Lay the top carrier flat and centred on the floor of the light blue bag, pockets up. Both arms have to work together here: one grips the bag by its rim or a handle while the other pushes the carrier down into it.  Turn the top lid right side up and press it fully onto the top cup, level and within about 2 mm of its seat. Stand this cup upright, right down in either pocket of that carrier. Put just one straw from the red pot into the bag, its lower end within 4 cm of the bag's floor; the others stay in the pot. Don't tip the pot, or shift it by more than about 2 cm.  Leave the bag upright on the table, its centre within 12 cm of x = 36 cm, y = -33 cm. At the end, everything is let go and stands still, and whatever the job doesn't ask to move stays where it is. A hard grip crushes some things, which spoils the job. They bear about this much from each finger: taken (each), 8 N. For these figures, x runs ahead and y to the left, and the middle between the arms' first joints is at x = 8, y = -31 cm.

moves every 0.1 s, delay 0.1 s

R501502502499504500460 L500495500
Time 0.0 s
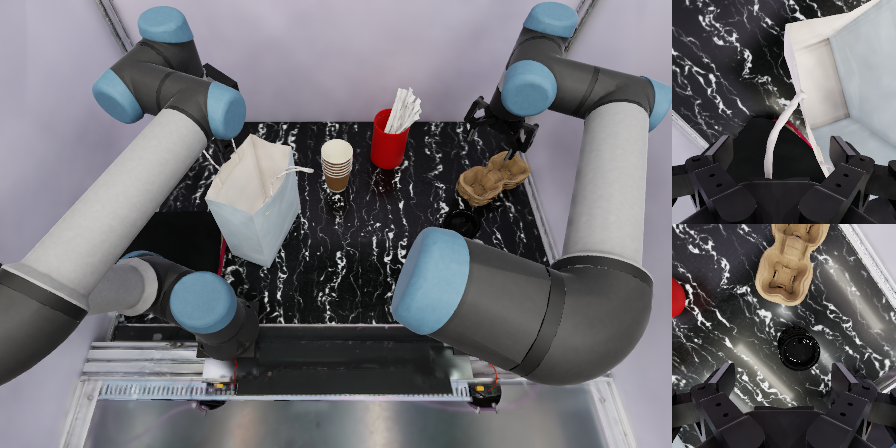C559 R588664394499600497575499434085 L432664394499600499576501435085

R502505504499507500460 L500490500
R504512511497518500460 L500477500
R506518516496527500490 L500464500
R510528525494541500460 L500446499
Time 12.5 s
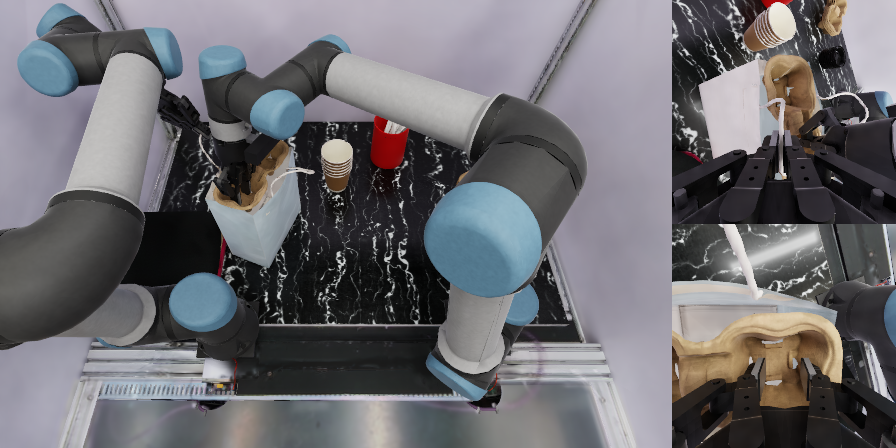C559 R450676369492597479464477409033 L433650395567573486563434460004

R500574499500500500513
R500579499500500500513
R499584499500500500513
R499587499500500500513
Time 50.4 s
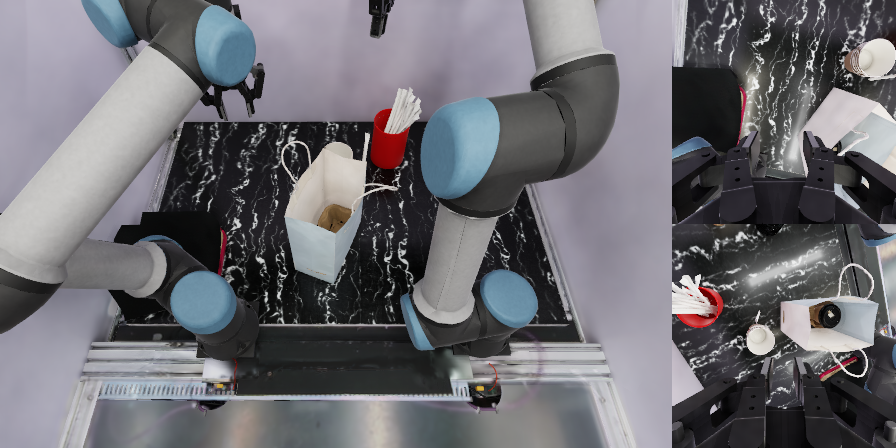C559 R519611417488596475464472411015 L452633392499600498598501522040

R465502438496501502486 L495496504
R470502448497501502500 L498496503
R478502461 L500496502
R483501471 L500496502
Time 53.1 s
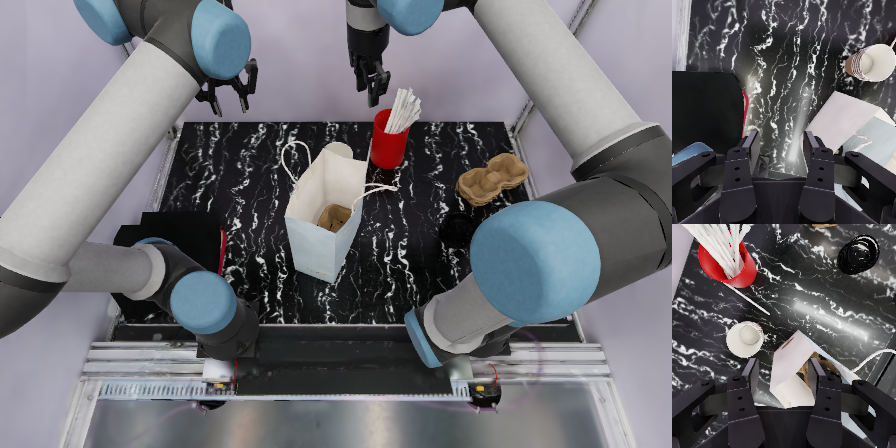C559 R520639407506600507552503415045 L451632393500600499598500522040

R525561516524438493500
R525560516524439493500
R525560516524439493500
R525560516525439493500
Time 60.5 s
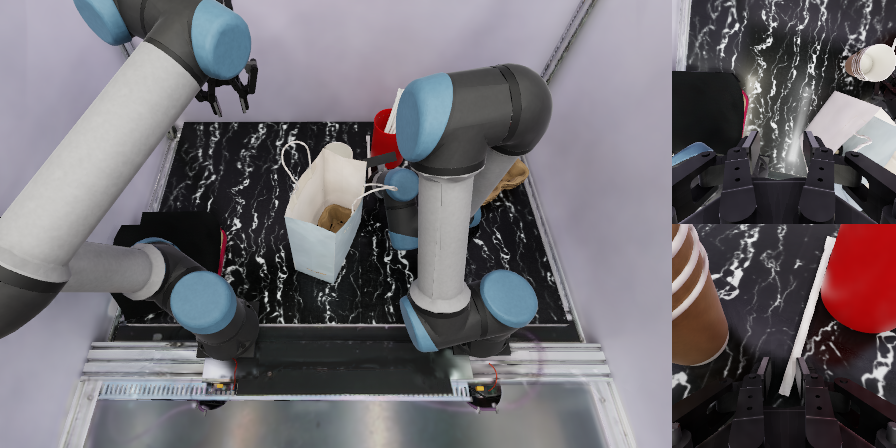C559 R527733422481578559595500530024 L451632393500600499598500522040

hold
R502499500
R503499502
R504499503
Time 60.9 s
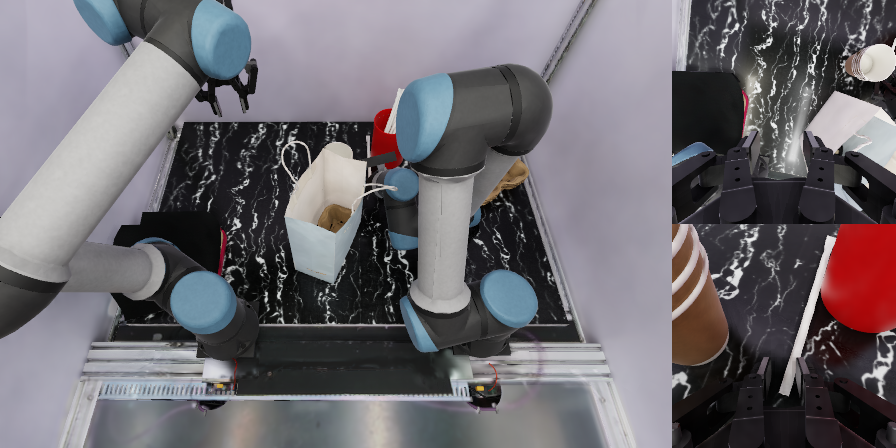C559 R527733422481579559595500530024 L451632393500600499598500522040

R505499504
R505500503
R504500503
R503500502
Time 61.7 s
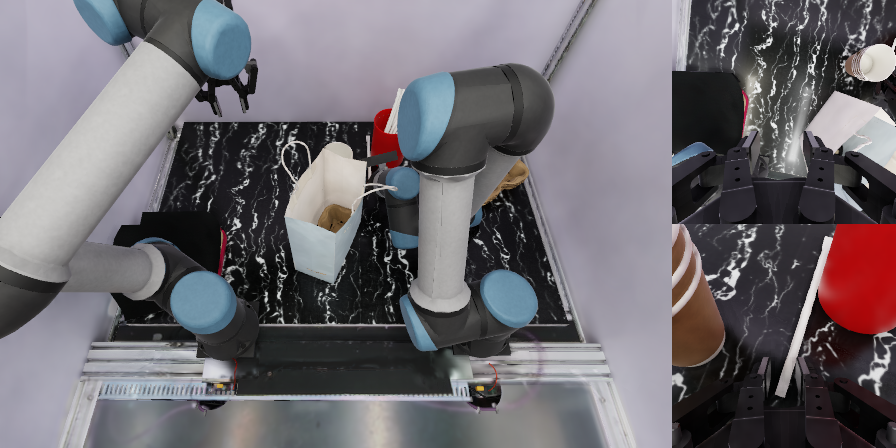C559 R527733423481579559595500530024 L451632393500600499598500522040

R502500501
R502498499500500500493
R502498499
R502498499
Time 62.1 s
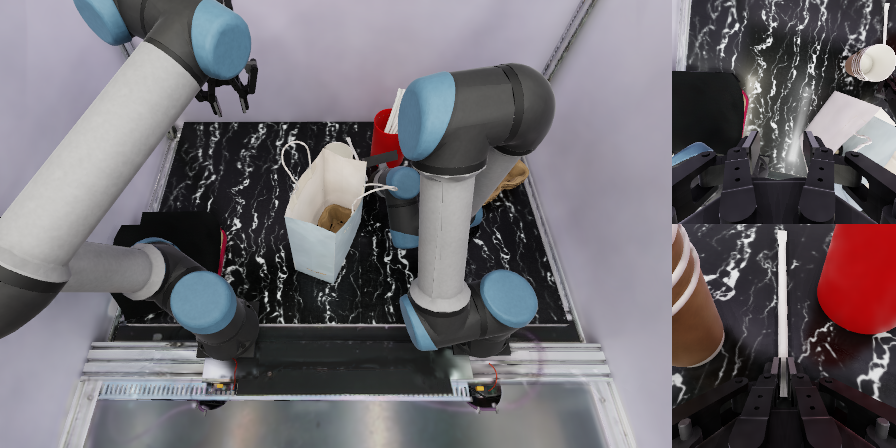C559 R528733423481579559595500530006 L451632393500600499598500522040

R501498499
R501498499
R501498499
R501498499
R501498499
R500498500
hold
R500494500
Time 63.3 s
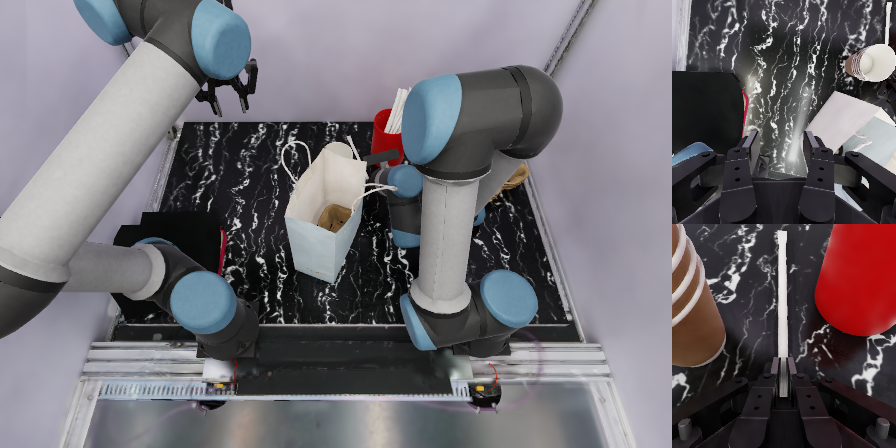C559 R528729423481579558595500531006 L451632393500600499598500522040

R511445506494484497500
R512442506493482497500
R512442506493482497500
R510453505494485498500
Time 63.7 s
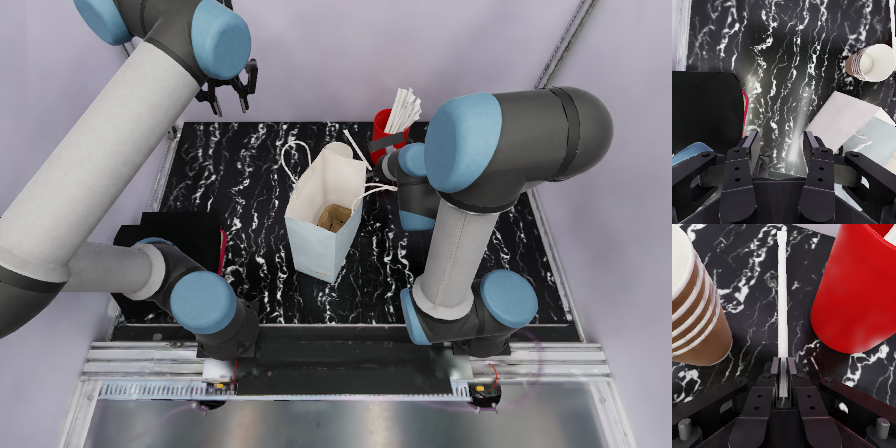C559 R531716424476582551590500543006 L451632393500600499598500522040

R508463504496488498500
R505476503497492499500
R503485502499496499500
R501492502
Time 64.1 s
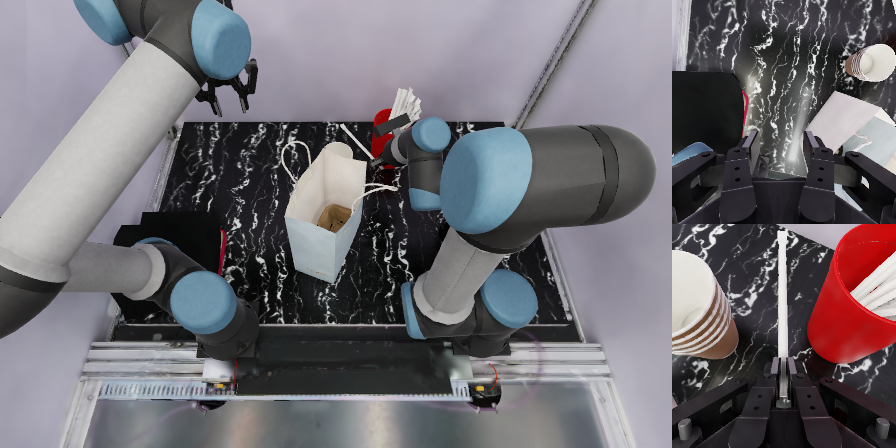C559 R533708424472585546586500552006 L451632393500600499598500522040

R500496502
R500498502
R500499502
R500499502
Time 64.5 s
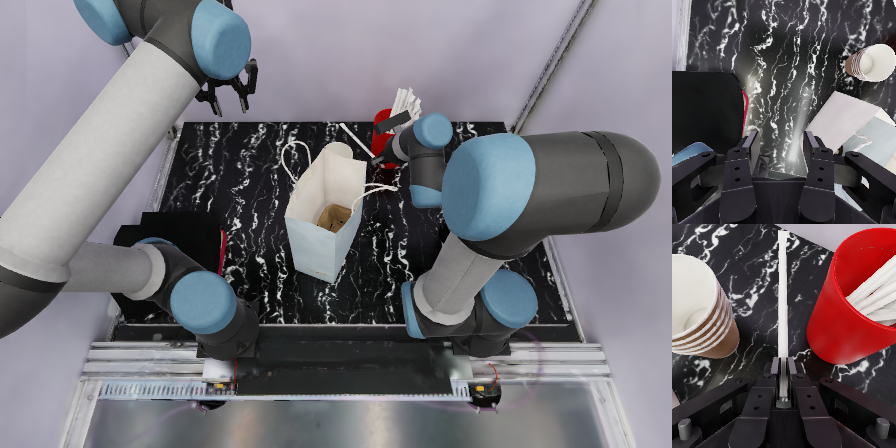C559 R533707425472585546585500552006 L451632393500600499598500522040

hold
hold
hold
hold
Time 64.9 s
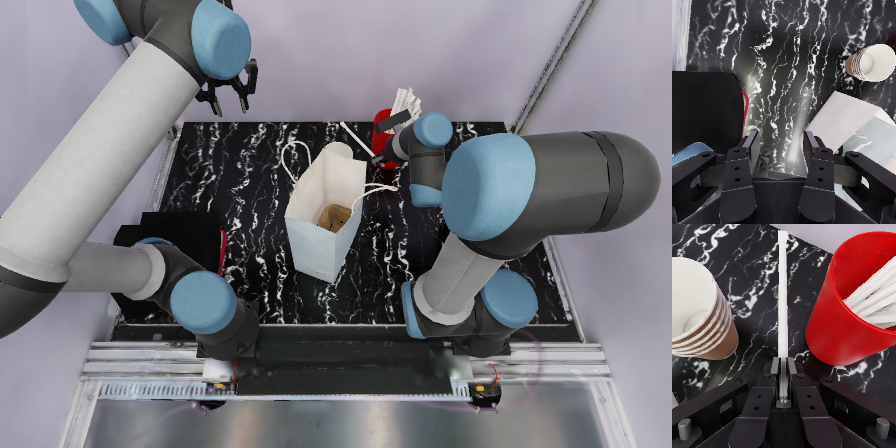C559 R533707425472585546585500552006 L451632393500600499598500522040

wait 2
R500496499498500500500
R500491500497500499500
R501476500495500497500
R502463501493500496500
R503443502489500494500
R504427502487500492500
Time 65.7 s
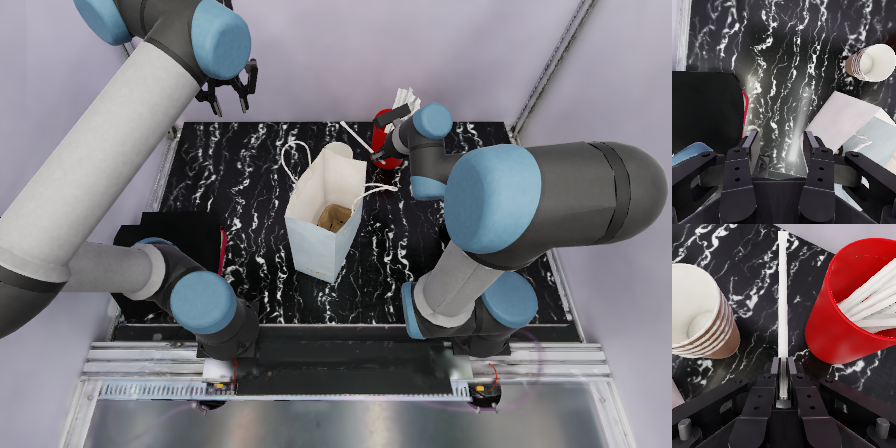C559 R533701425474587541585500552006 L451632393500600499598500522040

R505414502484500490500
R505405501482500489500
R502401498480503490500
R499401494479507492500
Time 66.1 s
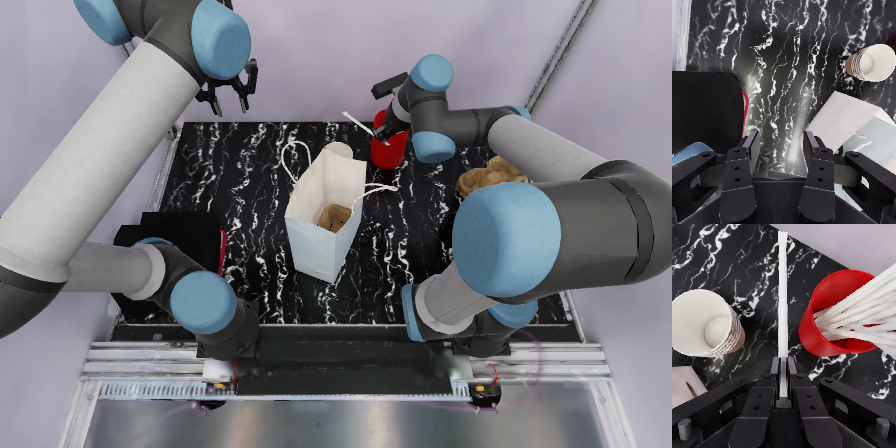C559 R534682427482594528586501552006 L451632393500600499598500522040

R493403488477514495500
R487407483475520497500
R479412476473529499500
R473417471471536501500
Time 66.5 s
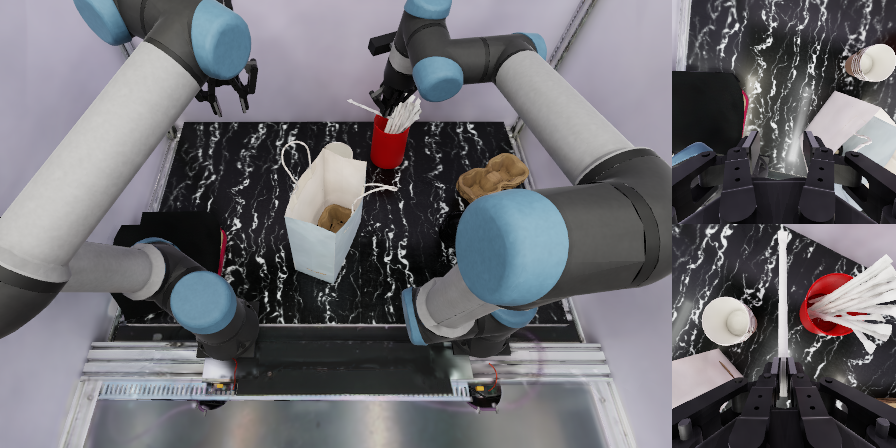C559 R532659424488599511591507540006 L451632393500600499598500522040

R466421466469542503500
R462424463468547504500
R458426461468550505500
R456427460467552505500
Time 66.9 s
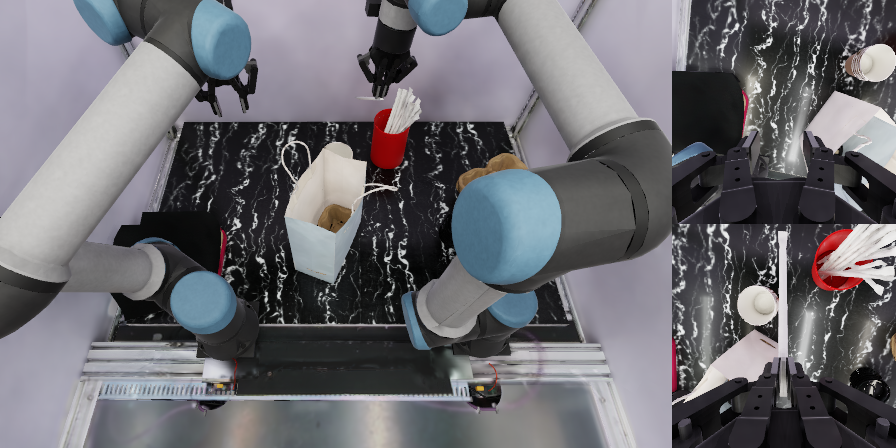C559 R522638415484598488599516497006 L451632393500600499598500522040

R455427459467553505500
R455427460467553505500
R455428459467552505500
R455430459468551505500
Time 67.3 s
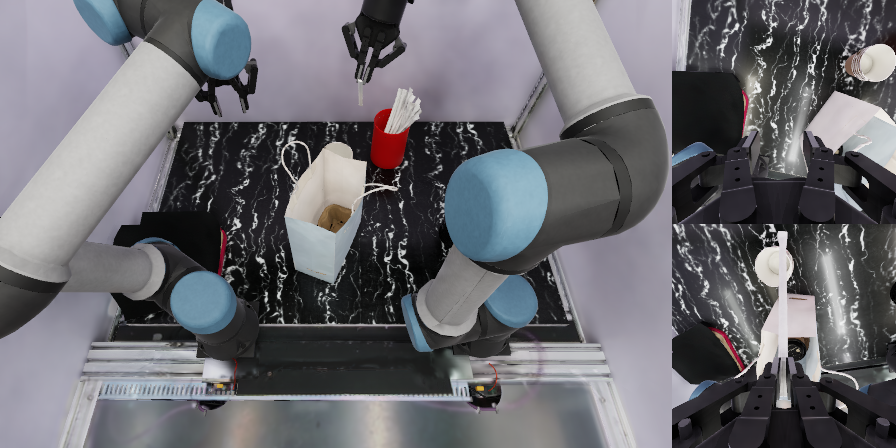C559 R513623407472592473589514456006 L451632393500600499598500522040

R457441454472544505500
R460452449477537504500
R464469444484526503500
R469482440490516502500
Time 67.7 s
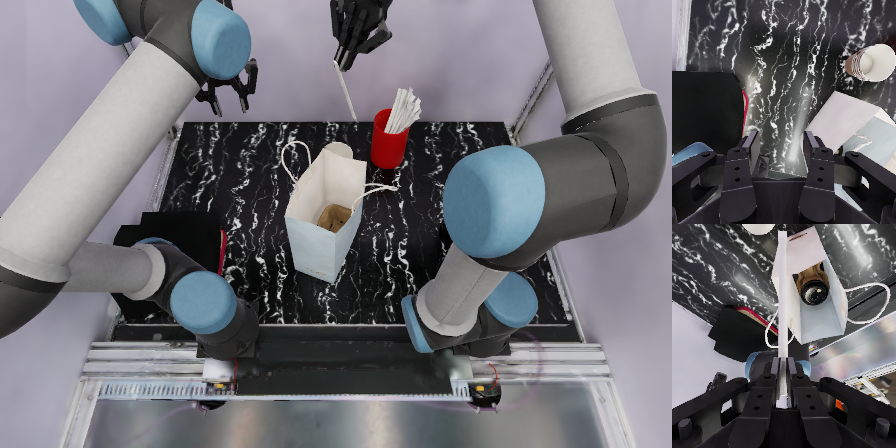C559 R503609396458584466567504426006 L451632393500600499598500522040

R474492443494509501500
R479499447497505501500
R485501458
R489502468
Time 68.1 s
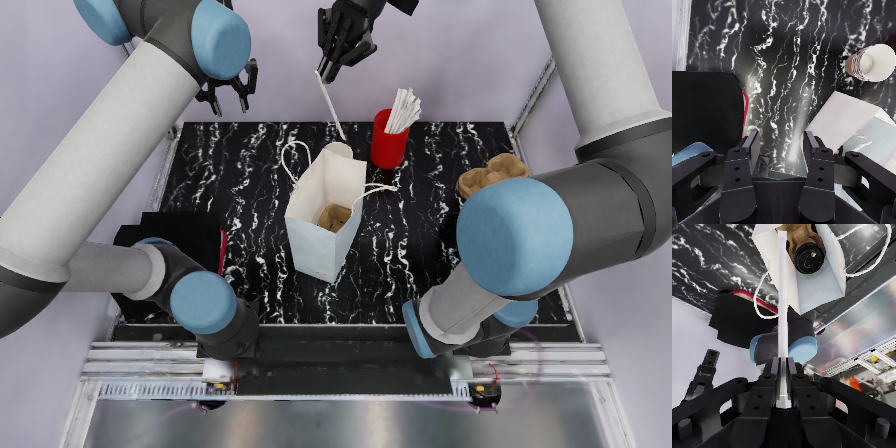C559 R497608383455582465562500421006 L451632393500600499598500522040

R493501479
R496501487
R498500492
R499500496
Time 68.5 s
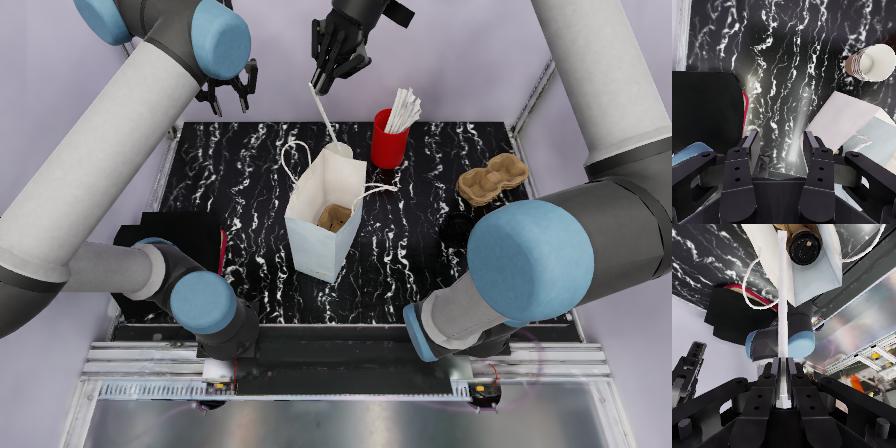C559 R495608378454582465561500421006 L451632393500600499598500522040

R500500497
R500500498
hold
hold
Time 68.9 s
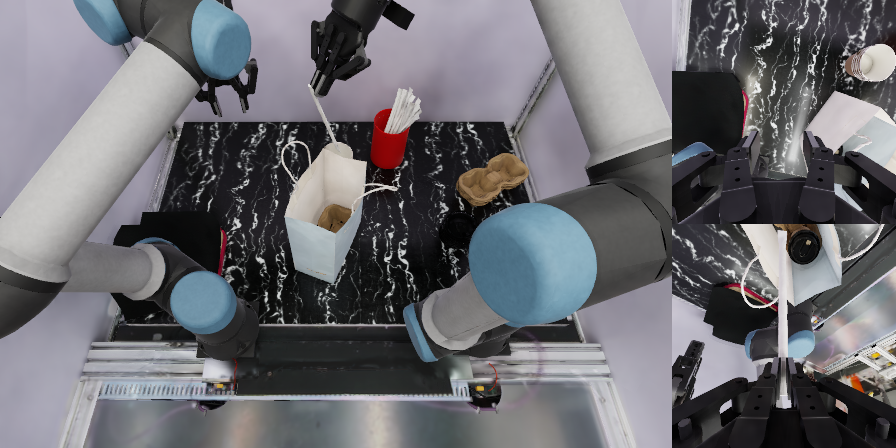C559 R495608378454582465561500421006 L451632393500600499598500522040

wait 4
R500505500
R500510500
R500525500
R499538500
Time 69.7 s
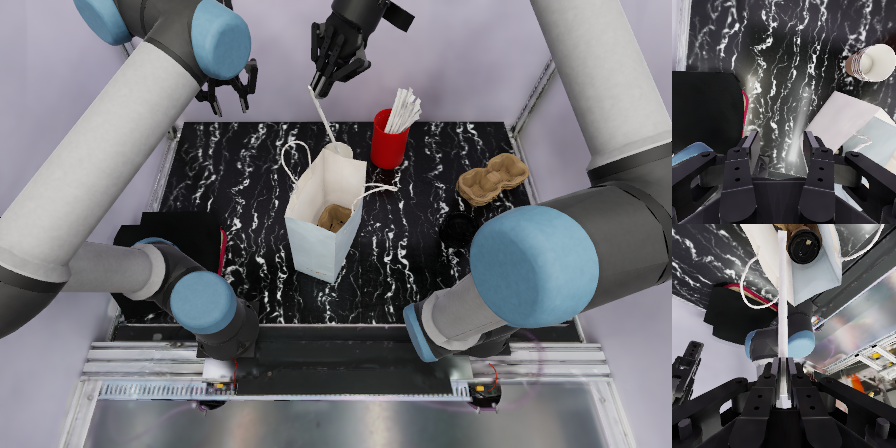C559 R495609377454582465561501421006 L451632393500600499598500522040

R499556499
R499571499
R499582498
R499589498
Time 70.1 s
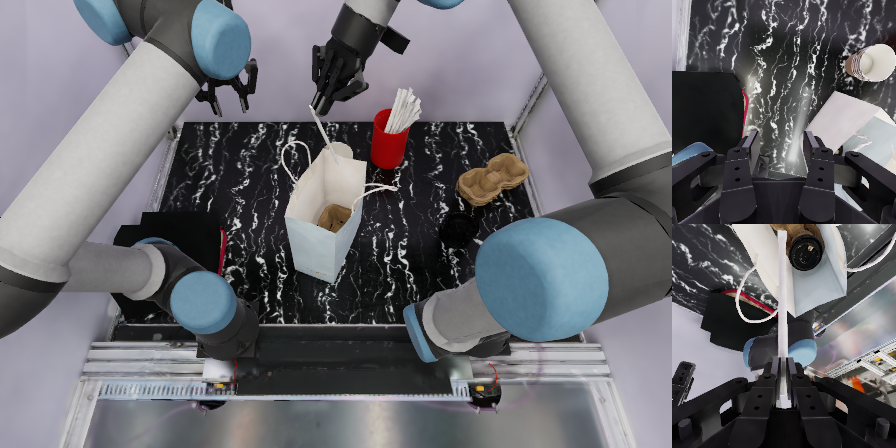C559 R495623377454582465561501421006 L451632393500600499598500522040

R499593498
R499595498
R499591497
R499587497
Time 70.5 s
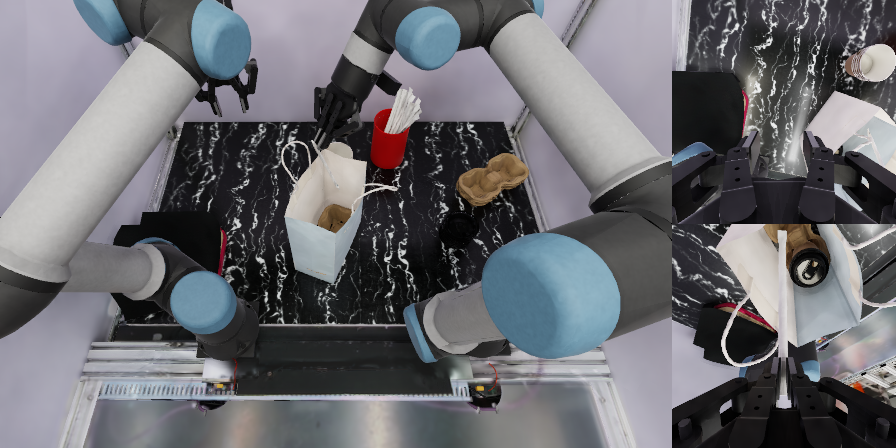C559 R494646377454582465561501421006 L451632393500600499598500522040

R499577497
R499568497
R498561497
R498556497
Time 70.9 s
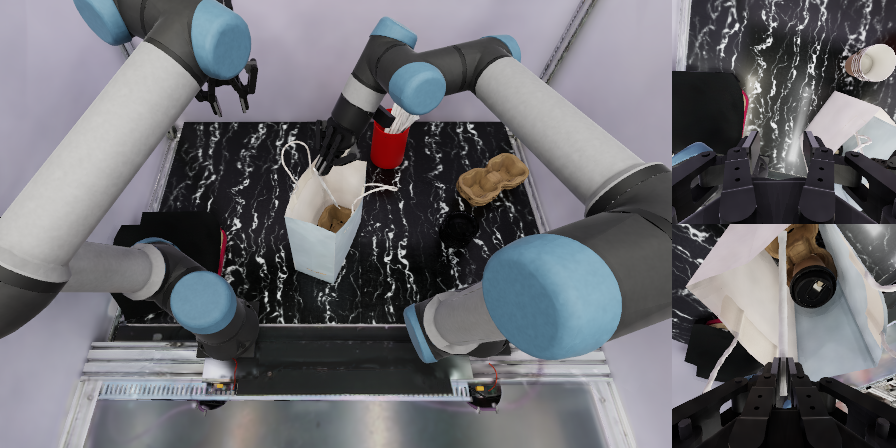C559 R494664377454582466561501421006 L451632393500600499598500522040

R497551497
R497548497
R498539498
R498531498
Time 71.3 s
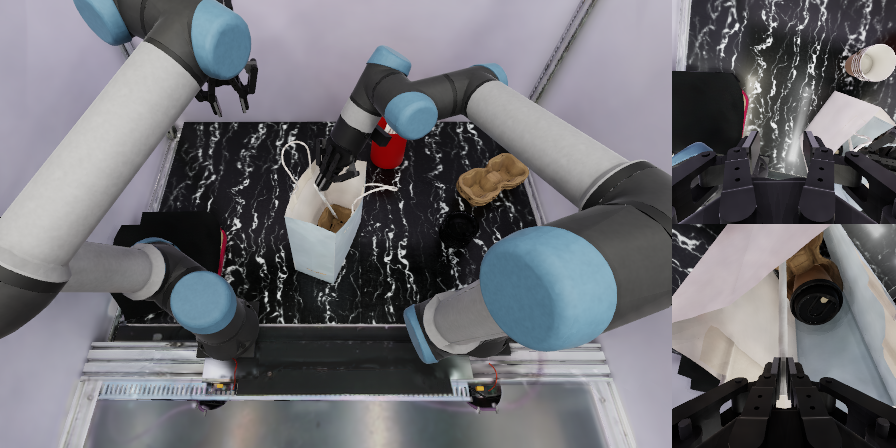C559 R493675376454582466561501421006 L451632393500600499598500522040

R499521499
R499513499
R500508500499499500511
R500505500499499500511
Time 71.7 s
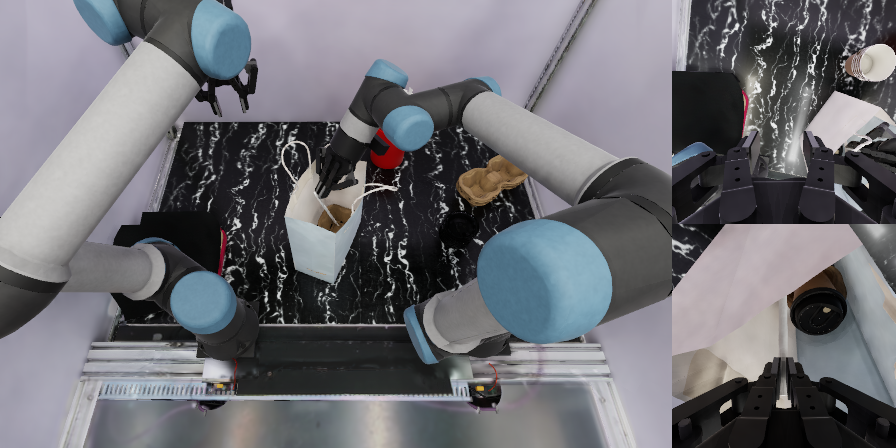C559 R493680376454582466561501421006 L451632393500600499598500522040

R500503500499499500511
R500502500499500500511
hold
hold
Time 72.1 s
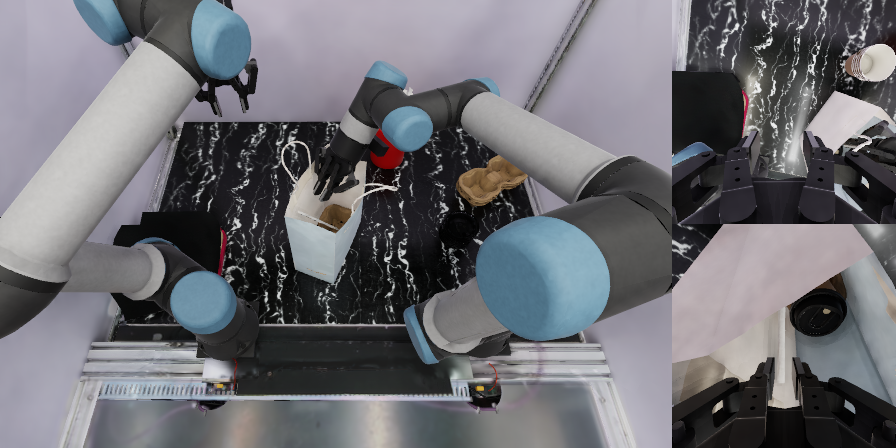C559 R493680375454582465561500421017 L451632393500600499598500522040

hold
hold
hold
hold
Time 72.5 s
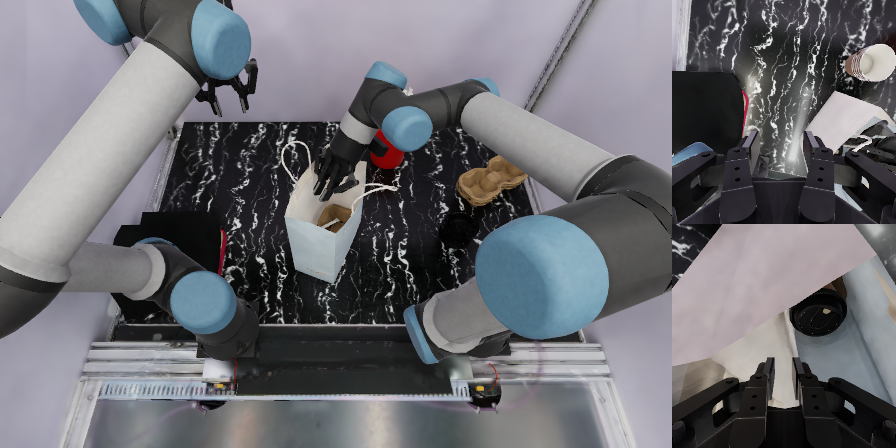C559 R493681376454581465561500421017 L451632393500600499598500522040

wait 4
R502496502
R504492503
R509482507
R514472511
R517459514
R518449515
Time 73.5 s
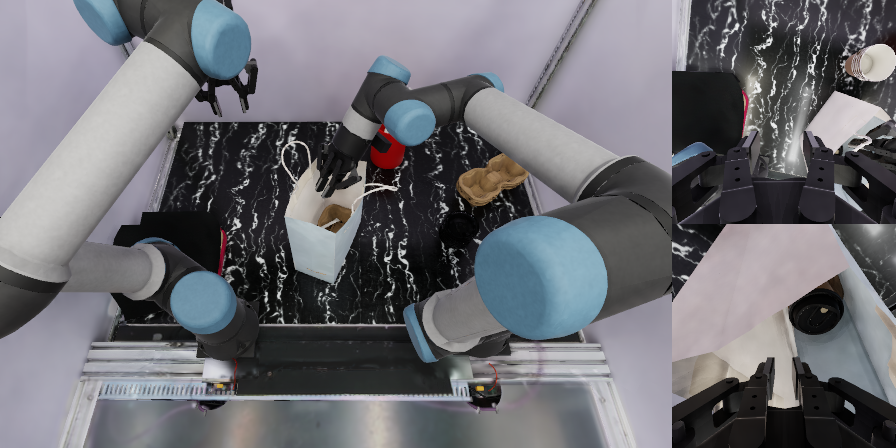C559 R495676377454581464561500421017 L451632393500600499598500522040

R519433516
R520420516
R525416520
R531415524
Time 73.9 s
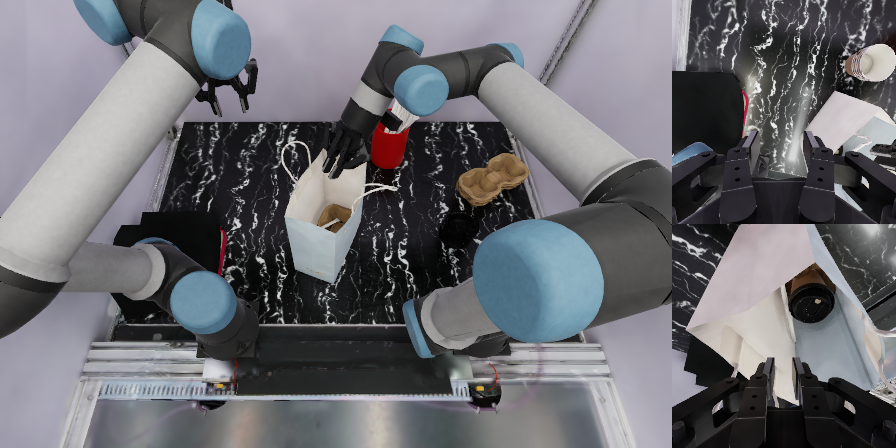C559 R500661381454581464561500421017 L451632393500600499598500522040

R542429532
R551442539
R555457542
R555468543
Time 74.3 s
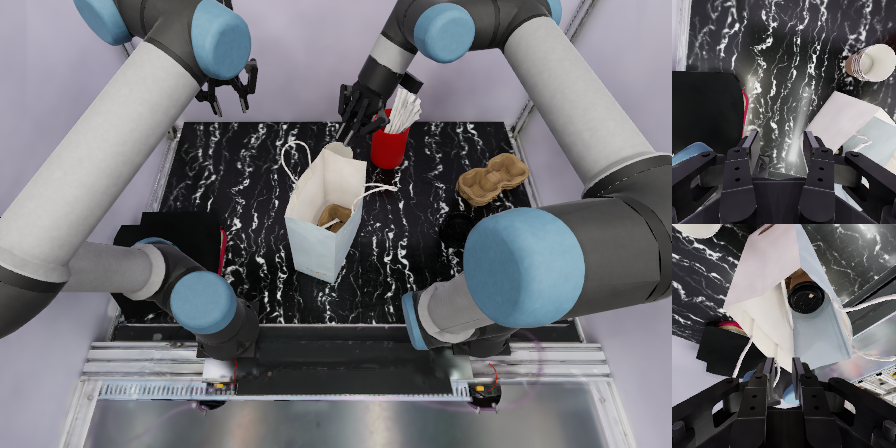C559 R510644389454581465561500421017 L451632393500600499598500522040

R549477539
R543482534
R533488526
R525491519
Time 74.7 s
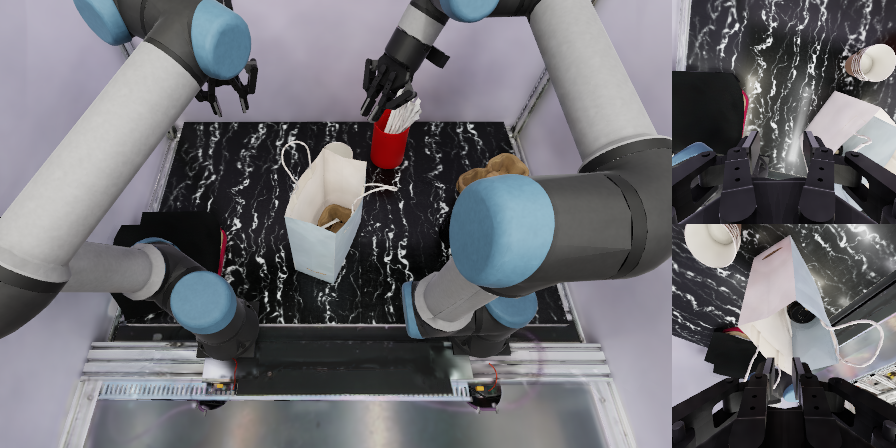C559 R522639398454581465561500421017 L451632393500600499598500522040

R516494512
R509497508
R505498505
R502499503
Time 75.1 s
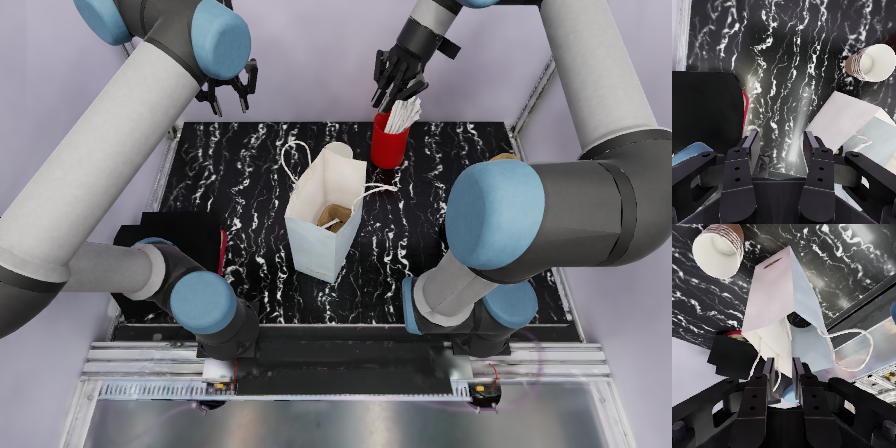C559 R525637401454581465561500421017 L451632393500600499598500522040

R501499502
hold
hold
hold
hold
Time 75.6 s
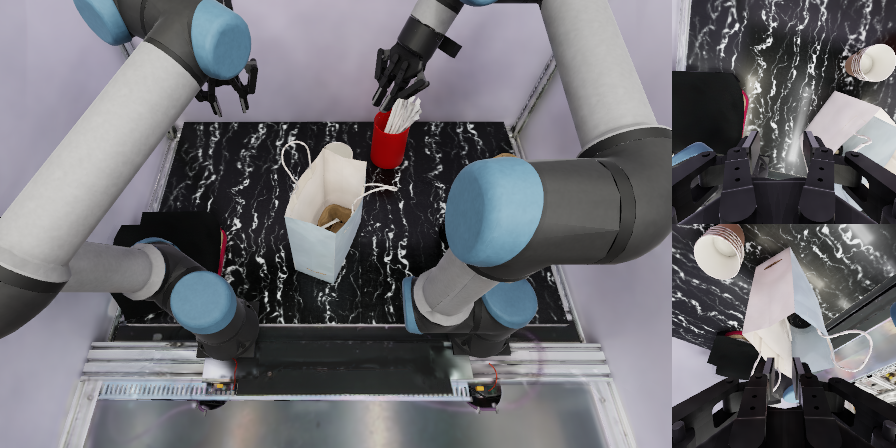C559 R525637401454581465561500421017 L451632393500600499598500522040

hold
hold
hold
hold
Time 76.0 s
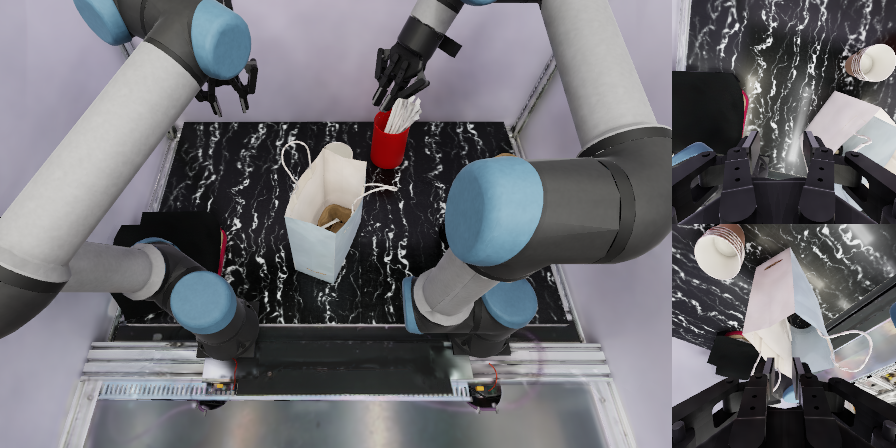C559 R526637401454581465561500421017 L451632393500600499598500522040

hold
hold
hold
hold
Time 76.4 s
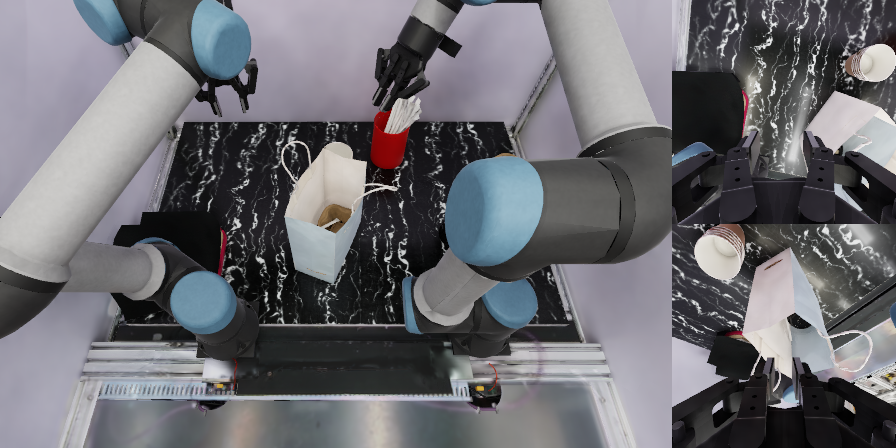C559 R526637401454581465561500421017 L451632393500600499598500522040

hold
hold
hold
hold
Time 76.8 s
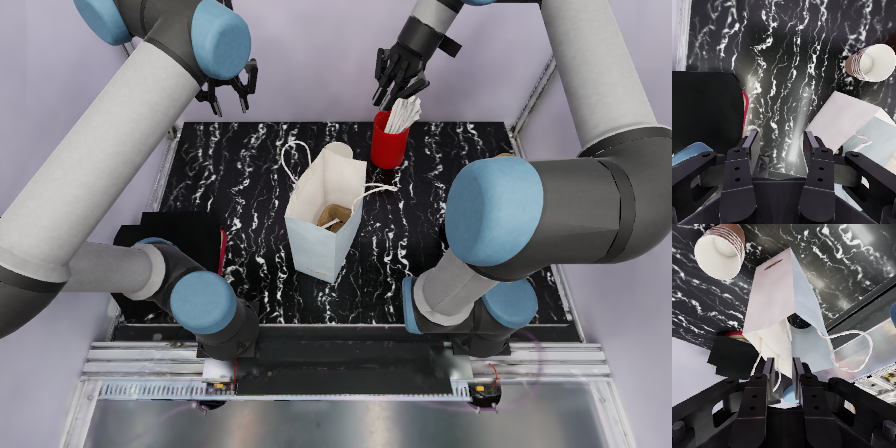C559 R526637401454581465561500421017 L451632393500600499598500522040

done
